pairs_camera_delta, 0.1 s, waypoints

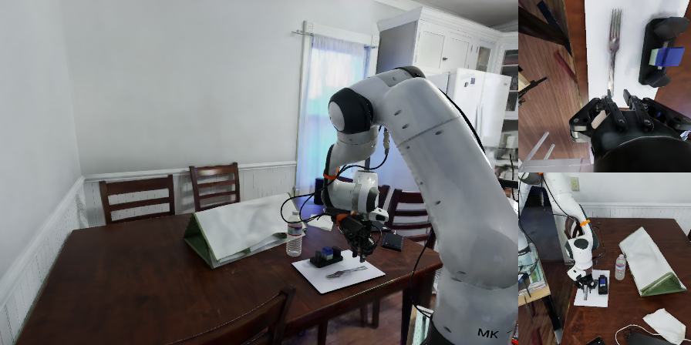R 390 331 1013, 0 97 22, -43 -20 88, 34. Camera 588, 2 -98 -21

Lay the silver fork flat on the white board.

position x=+2 y=-76 z=-27 rotation rx=-0.9 ry=+1.0 rz=+1.8 grip=+1
